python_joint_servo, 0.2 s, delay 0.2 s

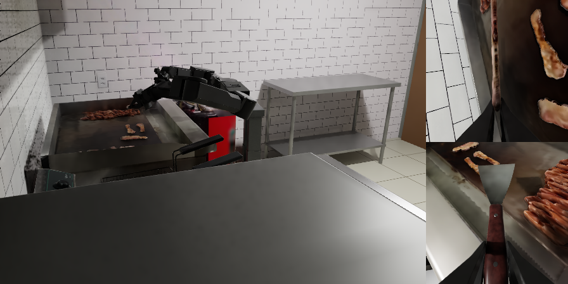R joints -92 79 79 -95 -108 38 58, 523 -321 495, 39 69 -62, 84 -54 -7, 24. L joints 117 -39 -110 101 41 -17 -36, 660 102 514, 78 -35 -51, -49 14 -86, 6. Torso joints 100. Base. Camera 513 1984 995, -13 -93 -34, -99 14 0
right.servo_j([-1.611, 1.371, 1.385, -1.661, -1.876, 0.661, 1.015])
right.gripper.move(0.024)
left.servo_j([2.038, -0.682, -1.913, 1.761, 0.709, -0.305, -0.634])
left.gripper.move(0.006)
torso.move(0.100)
base.move(0.000, 0.000, 0.000)

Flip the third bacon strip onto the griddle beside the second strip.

right.servo_j([-1.617, 1.375, 1.385, -1.652, -1.880, 0.667, 1.021])
right.gripper.move(0.000)
left.servo_j([2.081, -0.629, -1.916, 1.728, 0.816, -0.352, -0.740])
left.gripper.move(0.000)
